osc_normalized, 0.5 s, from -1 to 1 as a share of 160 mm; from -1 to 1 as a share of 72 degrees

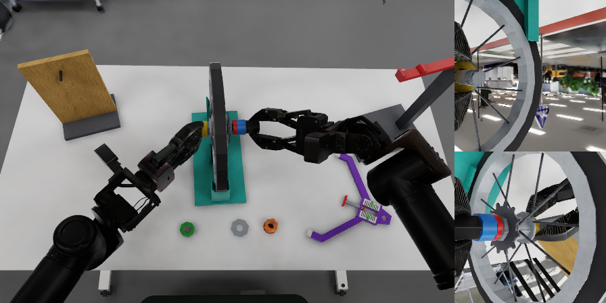R 546 -46 162, 34 83 -45, 75 6 66, 28. L 537 73 160, 77 -64 -2, 2 -2 100, 33. Camera 154 26 861, 43 -2 -90, 1 -100 3

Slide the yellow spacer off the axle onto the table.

[-0.001, -0.003, -0.007, 0.000, 0.000, 0.000, 1.00, -0.016, 0.203, 0.008, -0.001, 0.000, -0.001, 1.00]
